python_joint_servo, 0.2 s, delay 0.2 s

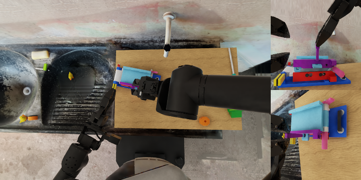R joints 55 -156 -60 -117 70 -34 6, 380 68 170, 16 47 -87, -98 20 -7, 13. L joints 47 41 -4 -137 -67 7 12, 364 162 161, 90 -44 1, 1 0 -100, 36. Camera 281 -5 890, 12 9 -99, 1 -100 -9
right.servo_j([0.966, -2.725, -1.049, -2.041, 1.230, -0.602, 0.112])
right.gripper.move(0.013)
left.servo_j([0.813, 0.720, -0.062, -2.394, -1.166, 0.128, 0.210])
left.gripper.move(0.036)

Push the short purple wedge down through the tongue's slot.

right.servo_j([0.978, -2.725, -1.043, -2.041, 1.238, -0.592, 0.120])
right.gripper.move(0.000)
